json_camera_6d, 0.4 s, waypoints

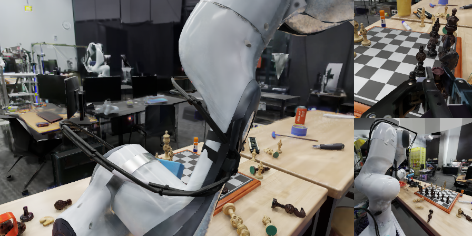R 19 185 581, 48 5 87, 86 15 -48, 16. Camera 412, 3 -97 -24
{"arm": {"position": [0.019, 0.185, 0.581], "rotation": [0.157, -0.987, -0.034, 0.861, 0.154, -0.484], "gripper": 0.016}}

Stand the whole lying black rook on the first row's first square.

{"arm": {"position": [0.021, 0.184, 0.580], "rotation": [0.152, -0.988, -0.030, 0.861, 0.148, -0.486], "gripper": 0.000}}
